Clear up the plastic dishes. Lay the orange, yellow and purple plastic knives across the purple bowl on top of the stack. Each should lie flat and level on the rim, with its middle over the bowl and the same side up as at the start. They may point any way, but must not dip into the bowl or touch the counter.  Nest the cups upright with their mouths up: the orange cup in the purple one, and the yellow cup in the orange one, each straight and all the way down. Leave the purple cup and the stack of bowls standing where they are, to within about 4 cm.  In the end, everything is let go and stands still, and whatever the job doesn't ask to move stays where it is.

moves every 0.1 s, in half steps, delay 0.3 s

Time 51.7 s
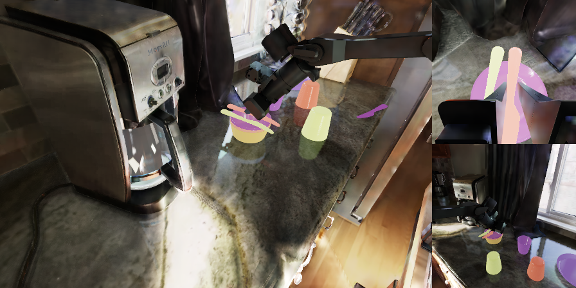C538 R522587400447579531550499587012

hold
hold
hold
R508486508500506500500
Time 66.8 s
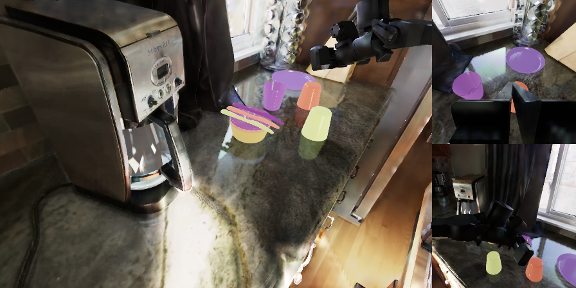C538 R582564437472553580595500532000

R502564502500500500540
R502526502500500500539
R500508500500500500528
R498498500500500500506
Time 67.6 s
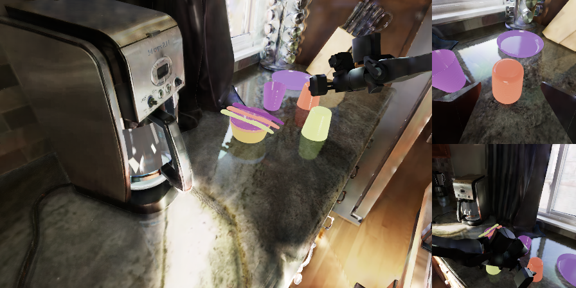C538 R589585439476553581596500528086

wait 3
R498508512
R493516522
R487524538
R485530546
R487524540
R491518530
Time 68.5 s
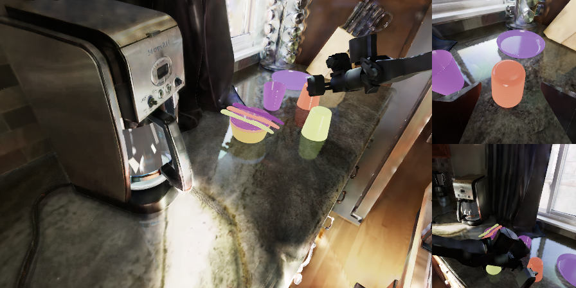C538 R588587442476554581596500528086

R494506516502500500460
R498502506502500500460
R500502500500500500460
R500500500500500500460
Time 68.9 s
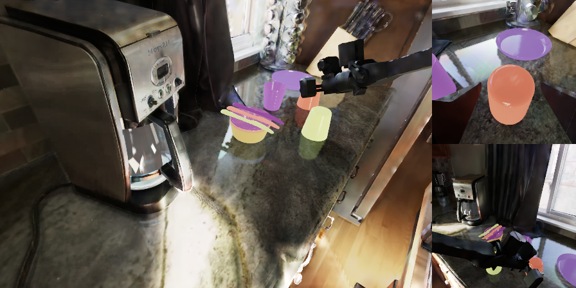C538 R586592449476554581596500528079

R498502500500500500460
R500500500500500500460
hold
hold
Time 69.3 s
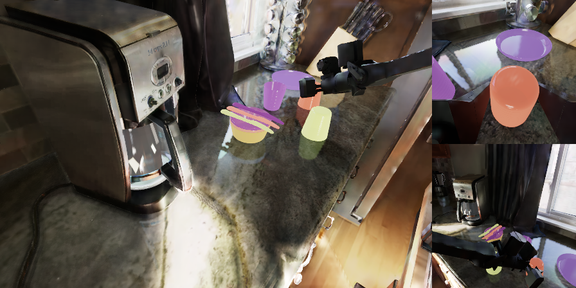C538 R586592449476553581596500528057

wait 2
R500476498
R500452496
R491416478500498500490
R485394460502496500490
R474404425502492500490
R470426401500488500490
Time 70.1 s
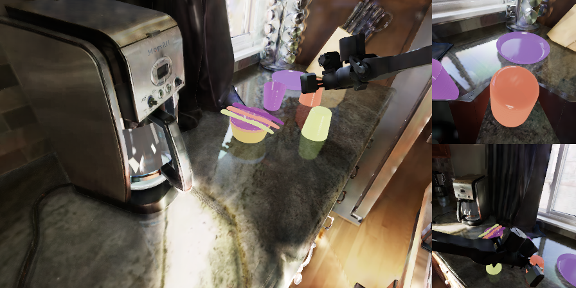C538 R585586448476554581596500528057

R467462381498486500490
R471482373500484500490
R479498370500484500490
R485500372500484500490
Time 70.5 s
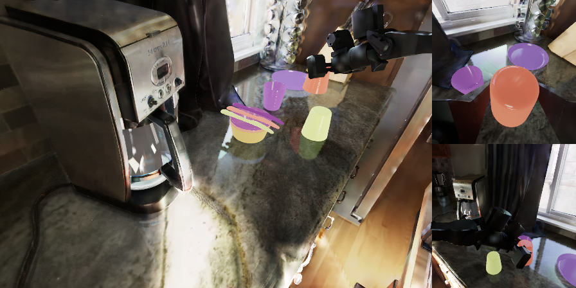C538 R580568433471553580594499535057

R492502400500488500490
R498500428500492500490
R501502466
R500500490
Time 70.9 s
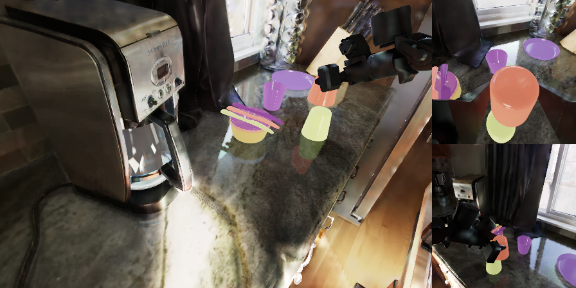C538 R576567410463553576590499544057

hold
hold
hold
R500510500
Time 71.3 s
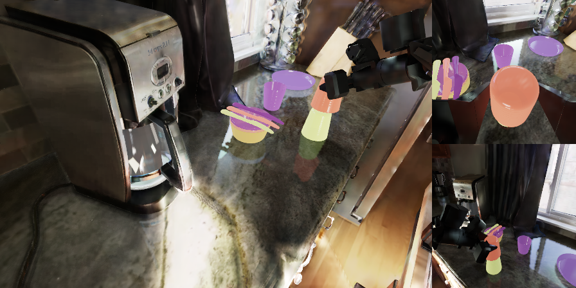C538 R576567401461553575588499547057

R502524502
R500550500
R500566500
R500576500
R498572500
R498554500
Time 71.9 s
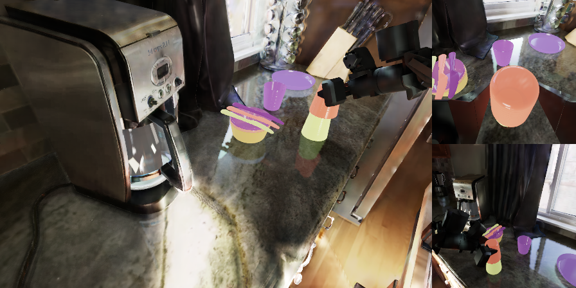C538 R576573401461553575588499547057

R500538500
R500518500500500500530
R500506500500500500530
R500502500500500500528
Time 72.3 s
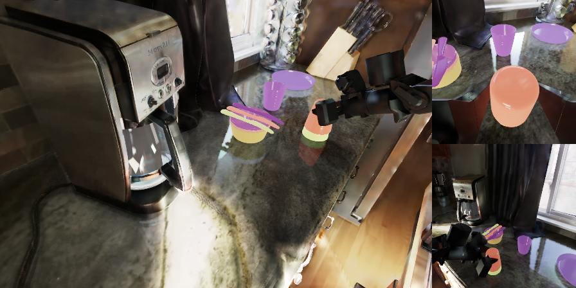C538 R576586401461553575588499547057

R500502500500500500507
hold
hold
hold
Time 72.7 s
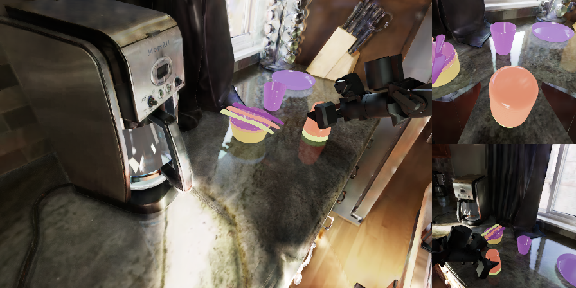C538 R576587401461553575588499547088

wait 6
R500506500508500506500
R500514500516500510500
R500524502530500515500
R500530502539500521500
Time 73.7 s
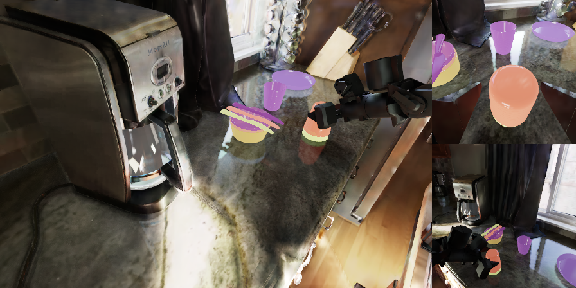C538 R576587401461553575588499547085

R502536502543500523500
R502532502543500523500
R502524500534500517500
R502516498524500513500
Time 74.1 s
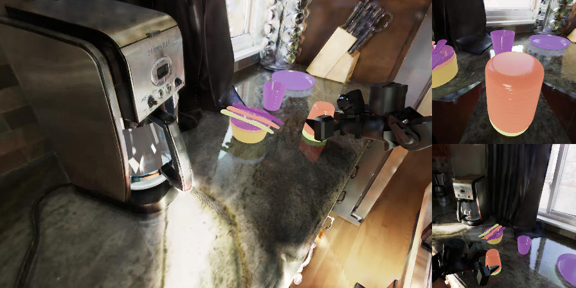C538 R576592401456535583589500546085

R502508502512500508500
R500504500
R498502500500500500460
R498500500500500500460
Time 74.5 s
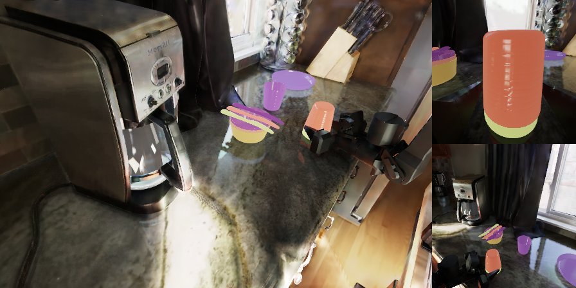C538 R576598401454507588589500546085

R500498500502500500460
R500500500500500500460
R500500500500500500460
R498500500500500500460
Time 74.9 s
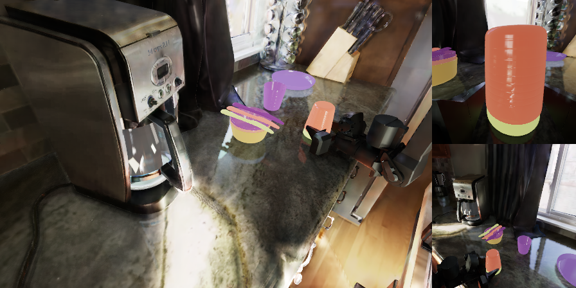C538 R576599401453506588588501547068

hold
hold
hold
hold
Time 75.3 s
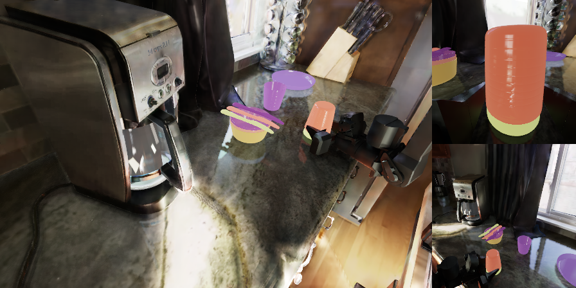C538 R576599401453506588588501547068

R500478500
R500456500498500504490
R500424500496500508490
R502398500494500512490
R498386506487502528490
R492386514479504545490
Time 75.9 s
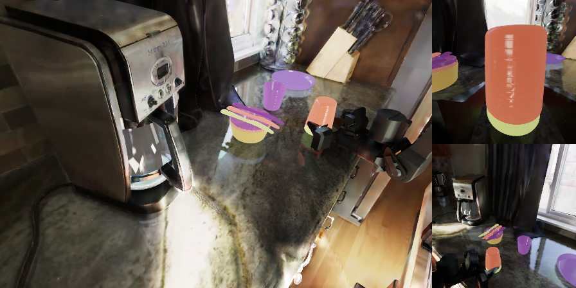C538 R576593401453506588589502546068

R485398526470506567490
R479414535464508583490
R475438539462508591490
R475454541462508591490
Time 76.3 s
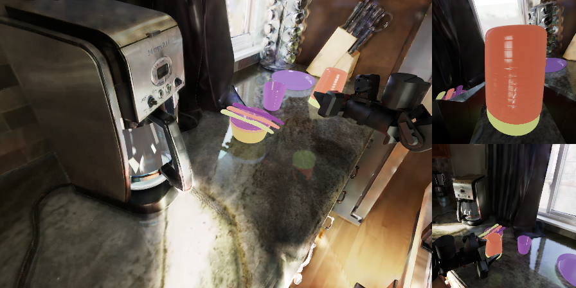C538 R575572404454506589586528543068

R475468543462506591490
R475474541464506591490
R475484541466504591490
R475486541468504593490
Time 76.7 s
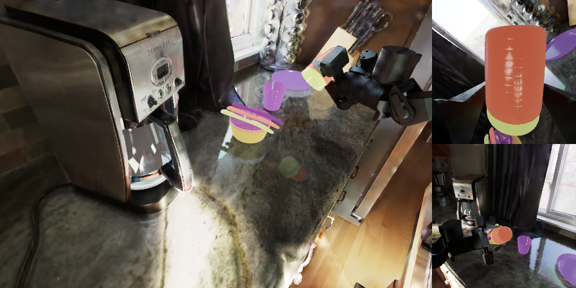C538 R571561411458503591560576525068

R475494541468502593490
R475496541468502593490
R475504539468502593490
R475508539470502595490
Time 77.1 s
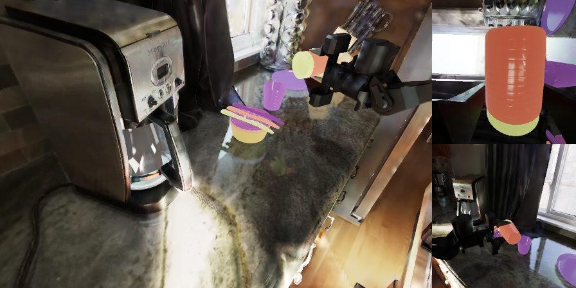C538 R566558419463500593503600501067

R475512539472500595490
R477514541472500595490
R477518539474498593490
R477518539476498591490
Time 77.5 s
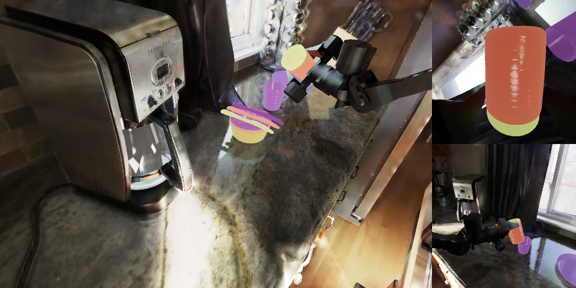C538 R559561428468497595435574480067

R481512530482498570490
R487506522487500552490
R494504510493500526490
R498500502498500510490
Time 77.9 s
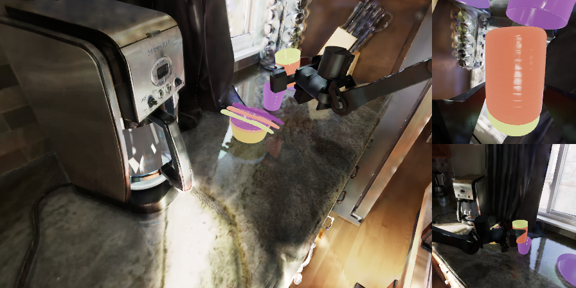C538 R555564435471495596407523473067

hold
hold
hold
hold
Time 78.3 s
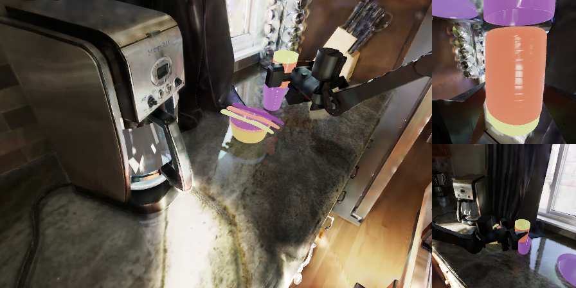C538 R553566438473494596404500473067

R494502512
R491504524
R487524526
R489544522
R492562512
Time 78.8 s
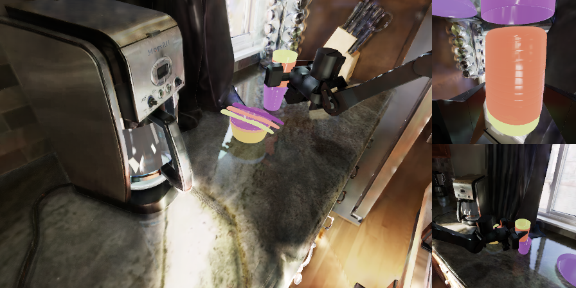C538 R552566439473494596404500473067

R496562506
R500552502
R500536500
R500516500
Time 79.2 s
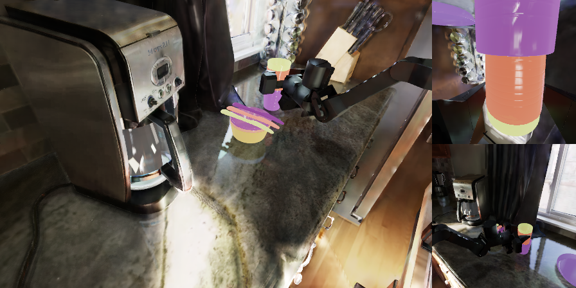C538 R551574443473494596404500473067

R500504500
hold
hold
hold
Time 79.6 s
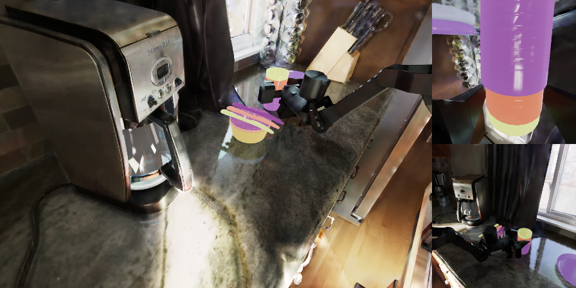C538 R551582443473494596404500473067

R500502500500498500514
hold
R500500500500500500507
R500502500500500500493
R500502500500500500511
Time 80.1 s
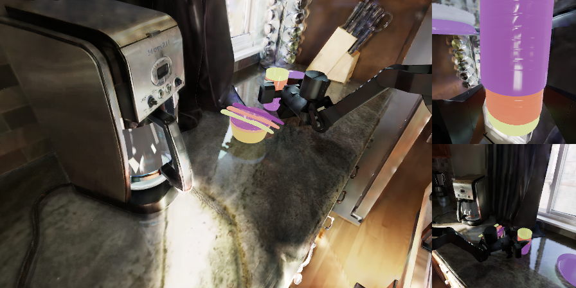C538 R551582443473494596404500472074

R500502500500500500512
R502482490500500500506
R508462482
R513442462
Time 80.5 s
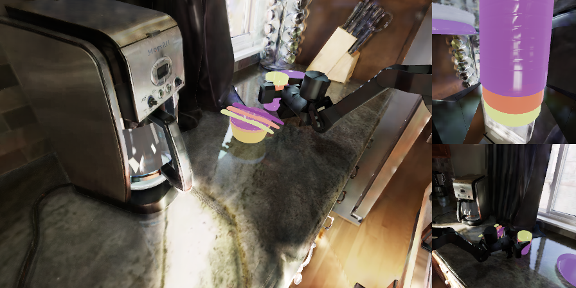C538 R551582443473494596404500473084

R517430448
R520440427500496500500
R524454415
R528470409502496500500
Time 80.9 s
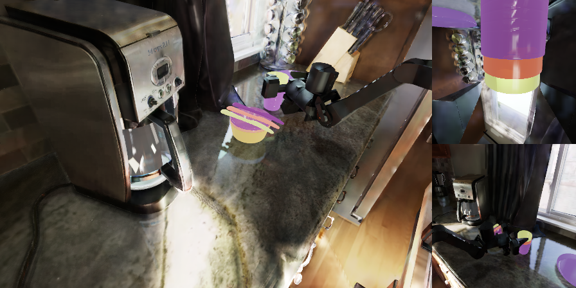C538 R552573437472494596404499472085

R528470407502494500500
R524476427
R519484446502498500500
R509492474
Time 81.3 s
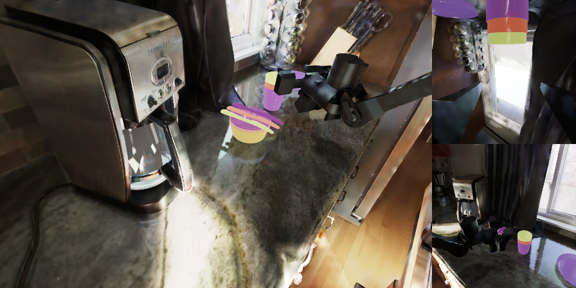C538 R556564423470493595405500470085

R506498492
hold
hold
hold
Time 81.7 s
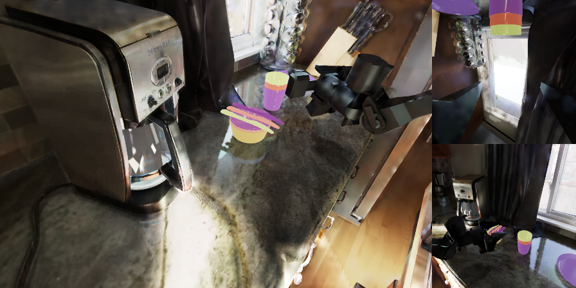C538 R560560412468492594405500468085

hold
hold
hold
hold
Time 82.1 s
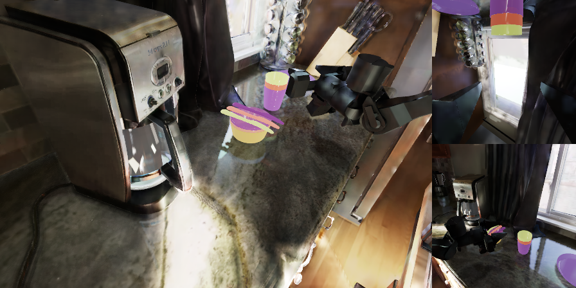C538 R560560412468492594405500468085

hold
hold
hold
hold
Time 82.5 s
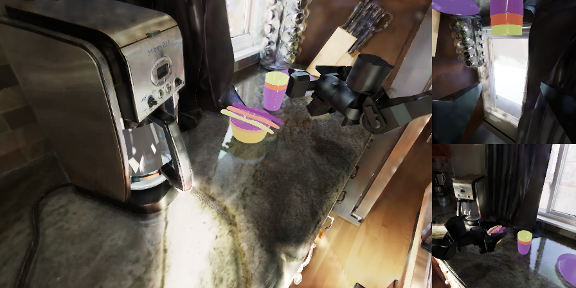C538 R560560412468492594405500468085

hold
hold
hold
hold
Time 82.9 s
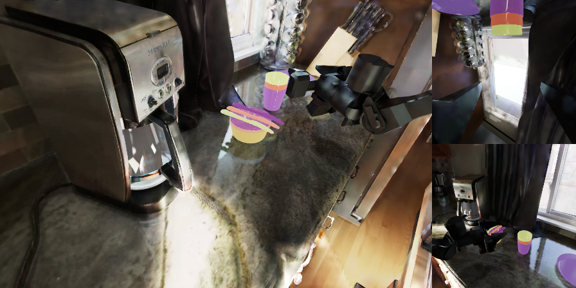C538 R560560412468492594405500468085

done
